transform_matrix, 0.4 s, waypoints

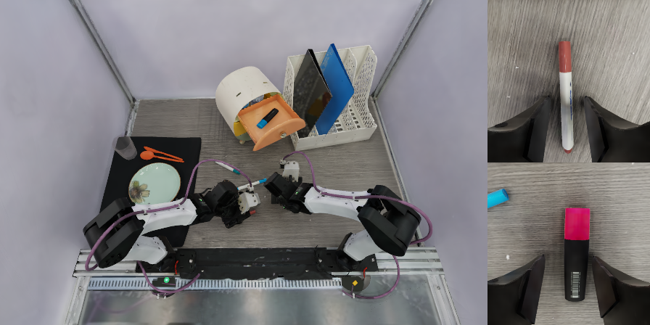R 235 -115 23, 64 -1 -77, -2 -100 0, 54. L 157 53 18, 18 -60 -78, -96 -29 0, 38. Camera -160 8 963, 50 3 -87, 0 -100 -3
right matrix: 0.770 -0.018 0.638 0.235 -0.015 -1.000 -0.011 -0.115 0.638 -0.001 -0.770 0.023; gripper: 0.054
left matrix: 0.228 -0.956 0.182 0.157 -0.743 -0.292 -0.602 0.053 0.629 0.002 -0.778 0.018; gripper: 0.038

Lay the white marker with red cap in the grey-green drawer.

right matrix: 0.777 -0.022 0.629 0.233 -0.011 -1.000 -0.022 -0.121 0.629 0.010 -0.777 0.018; gripper: 0.056
left matrix: 0.253 -0.950 0.180 0.155 -0.745 -0.310 -0.591 0.057 0.617 0.015 -0.787 0.013; gripper: 0.039
